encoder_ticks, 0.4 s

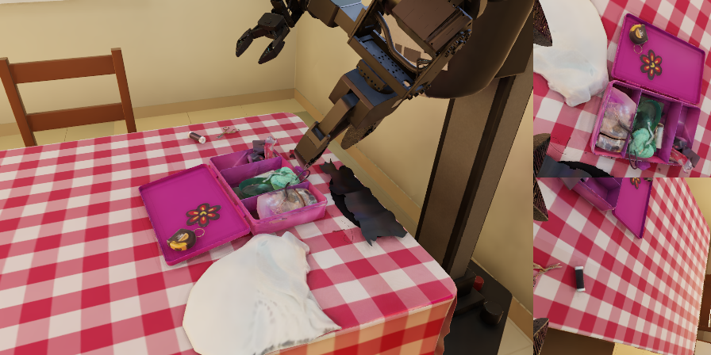R joints 32 -7 -61 -139 -2 43 77, 264 -452 202, 76 28 -58, 35 -94 0, 92. L joints -112 77 -106 -129 64 55 -36, 388 197 245, 13 -48 -87, -96 -29 3, 84. Camera 675 650 546, -33 -78 -53, -92 40 0
2410,1969,1358,467,2030,2539,2927,92,772,2924,840,583,2775,2669,1637,84

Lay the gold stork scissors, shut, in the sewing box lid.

2410,1969,1358,467,2030,2539,2927,92,687,3124,880,446,2630,2715,1404,92
